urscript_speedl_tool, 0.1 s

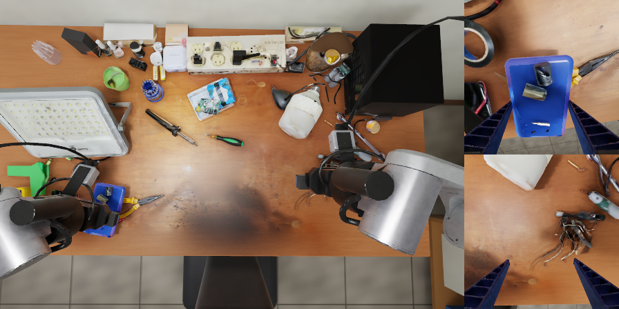R 229 591 -13, 0 99 14, 100 0 -1, 95. L -332 648 -98, 1 100 0, 98 -1 -22, 81. Camera 713, 1 100 7, 100 -1 0

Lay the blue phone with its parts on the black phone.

speedl(in_tool([0.000, 0.000, 0.000, 0.00, 0.00, 0.00]), a=5) # right
rq_move(18) # right
speedl(in_tool([-0.094, -0.218, 0.006, -0.01, 0.00, 0.04]), a=5) # left
rq_move(82) # left
